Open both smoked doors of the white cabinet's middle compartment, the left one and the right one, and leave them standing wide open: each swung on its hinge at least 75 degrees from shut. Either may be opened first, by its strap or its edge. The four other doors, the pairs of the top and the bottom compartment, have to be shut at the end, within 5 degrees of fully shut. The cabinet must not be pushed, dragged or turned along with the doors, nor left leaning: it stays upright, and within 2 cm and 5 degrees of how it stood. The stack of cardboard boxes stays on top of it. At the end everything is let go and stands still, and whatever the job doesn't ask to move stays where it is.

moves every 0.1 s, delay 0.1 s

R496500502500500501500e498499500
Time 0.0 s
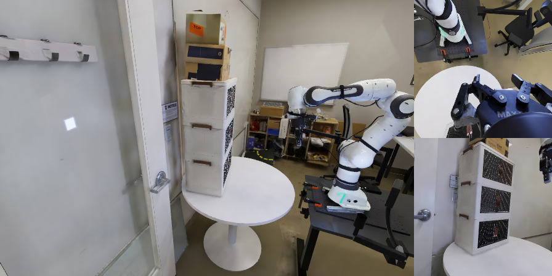C521 R638611500511594467447478418088e746543490

R486501506500499504500e494498502
R472503513500499508500e487496504
R459506520501498511500e480494507
R449506527502498514500e474493508
R442506533503498516500e470493510
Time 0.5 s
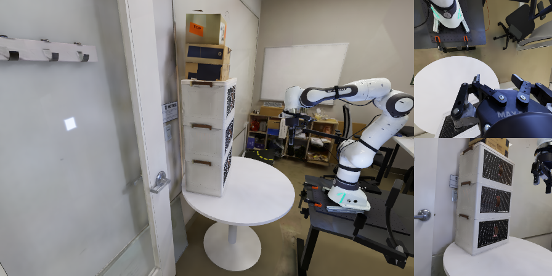C521 R622613508496595470453472416088e738541493

R437506540504497518500e467494512
R435508547506497518500e463495514
R435508553509498519500e462497515
R438508558511498519500e462499515
R443507561512498518500e463501516
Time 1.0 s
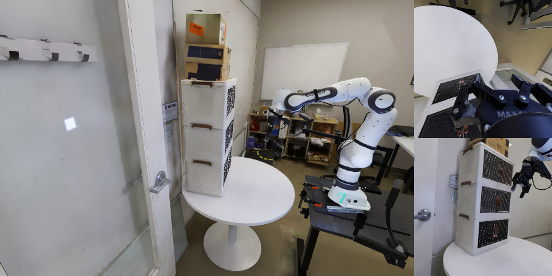C521 R592616531468593481467470411088e723539499

R449508563513499516500e462503517
R455507563515500514500e464505517
R464507559515500512500e469506516
R471506554514500510500e472507514
R478505549513500508500e476507513
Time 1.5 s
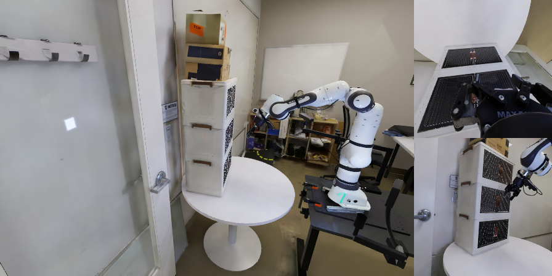C521 R569620563445583504474487404088e706541507

R483504539511501506500e481506510
R489502528508501505500e487505507
R495501517505500503500e493503504
R499500507e498501502
hold
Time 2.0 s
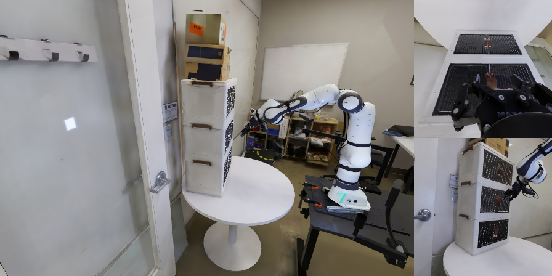C521 R563622579438577517474500404088e698543511

hold
hold
hold
R486503503500501500476
R471505507500502500476
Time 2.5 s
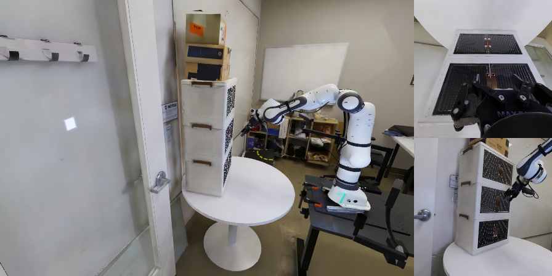C521 R562622579438576517473500404085e696544512

R460507510500502499479
R476505507500501499488
R485502505500500500494
R486503505
R483505505500500500493
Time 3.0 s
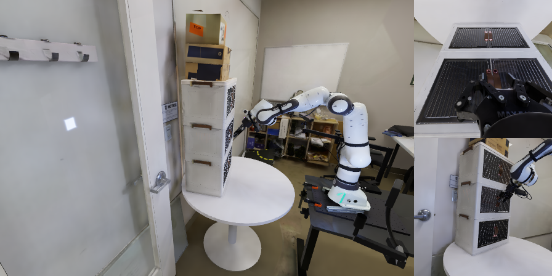C521 R549624582438577518472500404060e687549516

R487504504
R495498501500500500477
R499497500500500500480
R501500500500500500483
R502501500501500500492
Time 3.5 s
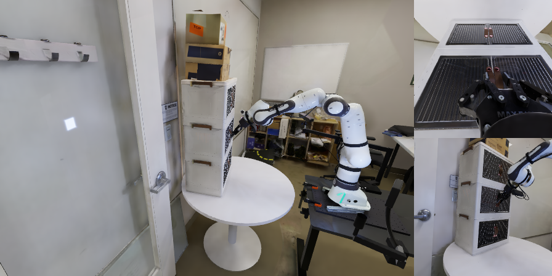C521 R546625583438577518472500404041e684551517

R507501498
R512502497
R518502495
R518501495
R517501495
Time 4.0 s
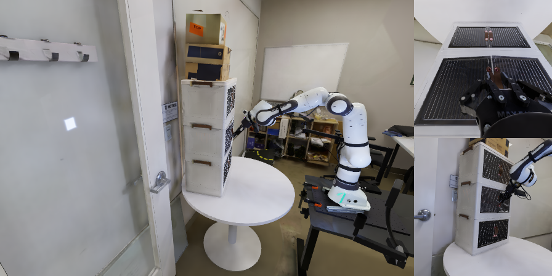C521 R551625582438577518472501404037e688548516

R516501495
R514501496499500500506
R512501496499500500506
R509501497500500499508
R507501498
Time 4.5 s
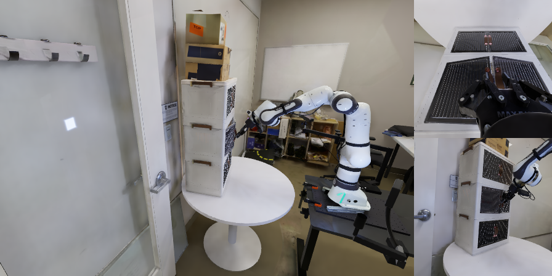C521 R557625580438577518472500404043e692546514

R508501497500500500527
R510501497500500500524
R514501496500500500522
R513499496500500500513
R509500497
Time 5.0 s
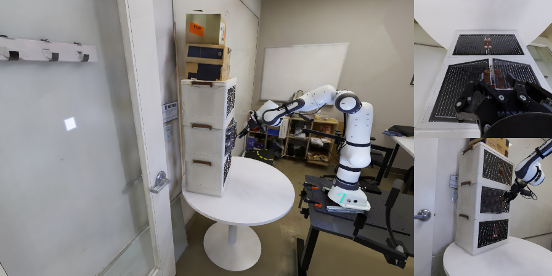C521 R562625578439577518472500404071e696544512

R504500495500500500495
R501501493
R501500492
R501499494
R498500495500500500466
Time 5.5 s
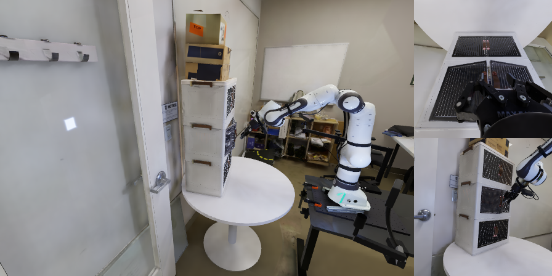C521 R563625576439577518472500404066e698543511

R496500495500500500466
R494501496500500500469
R496500499501501501478
R498501501501501501487
hold
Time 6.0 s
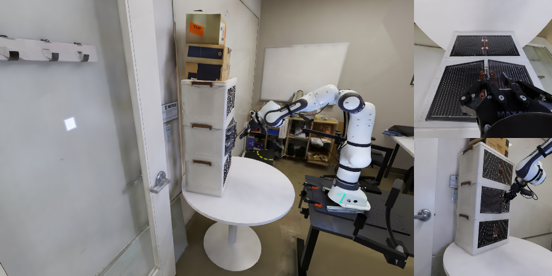C521 R561625574438576518472500404031e697544511

hold
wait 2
R491499502
R483499503
R482501504
R488502504
